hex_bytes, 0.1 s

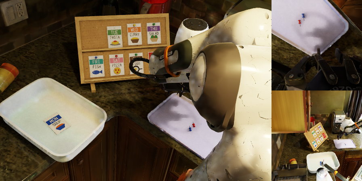R 200 712 759, 1 98 21, -100 1 3, 42. Camera 837, 5 68 73, 100 -8 0

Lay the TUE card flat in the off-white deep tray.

6FC8D47D27CA723754198
